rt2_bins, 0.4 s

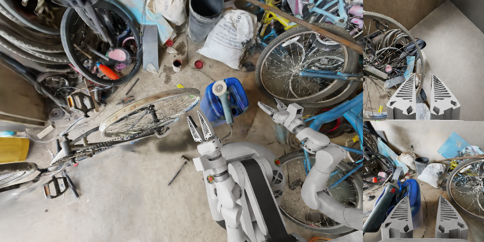R 550 -197 563, 81 4 -59, 1 -100 -6, 97. L 512 305 833, 99 17 4, 7 -62 78, 53. Camera 398 392 1416, 18 -5 -98, -23 -97 0

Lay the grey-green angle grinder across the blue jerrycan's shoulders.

0 140 166 119 135 143 129 49 128 128 128 128 128 128 139
